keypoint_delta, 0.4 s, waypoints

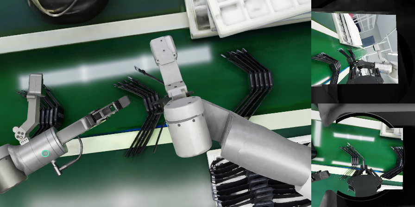R -17 752 185, -12 91 40, 96 0 30, 9. L -110 664 155, 85 7 51, 19 -97 -17, 56. Camera 847, -7 97 22, 100 7 0

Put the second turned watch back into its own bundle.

R499515501509500502491500496 L500500500500496500498505501
